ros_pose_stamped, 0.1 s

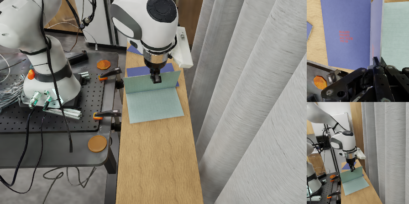R 357 -29 154, -5 33 -94, 12 -93 -33, 2. Camera 340 -615 748, 2 62 -79, 100 -3 0
pose: {position: {x: 0.3573, y: -0.0285, z: 0.1536}, orientation: {x: -0.983, y: -0.065, z: 0.012, w: 0.169}}
gripper: {position: 0.0022}

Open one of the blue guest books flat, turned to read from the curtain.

pose: {position: {x: 0.3532, y: -0.0287, z: 0.1548}, orientation: {x: -0.986, y: -0.057, z: 0.009, w: 0.159}}
gripper: {position: 0.0000}
